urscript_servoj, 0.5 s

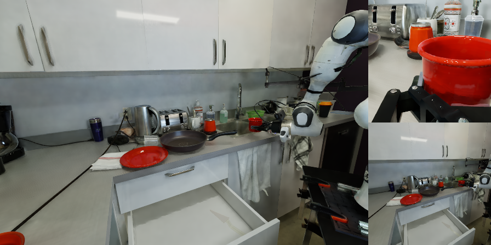R joints -68 15 15 -147 137 110 9, 459 -359 90, 97 -24 -8, -24 -97 0, 81. Camera 359 716 375, 51 -83 -23, -86 -51 -6
servoj([-1.1949, 0.2664, 0.2619, -2.5729, 2.3949, 1.9222, 0.1639])
rq_move(23)

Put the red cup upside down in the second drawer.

servoj([-1.1937, 0.2668, 0.2600, -2.5730, 2.3951, 1.9182, 0.1625])
rq_move(139)
